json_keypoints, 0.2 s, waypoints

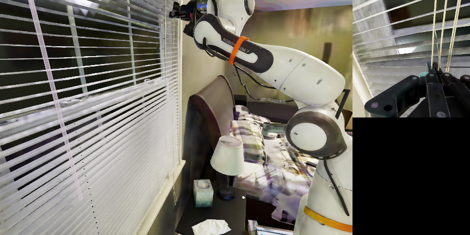R 541 -368 1090, 82 -56 5, 54 81 23, 4. Camera 354 452 920, 19 -92 -34, -98 -20 0
{"arm": {"points": [441.7, -300.3, 1083.9, 534.1, -377.6, 1086.9, 547.0, -358.4, 1092.4]}}

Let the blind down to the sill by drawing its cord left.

{"arm": {"points": [441.2, -299.7, 1082.2, 534.7, -375.5, 1085.6, 545.6, -359.3, 1090.1]}}
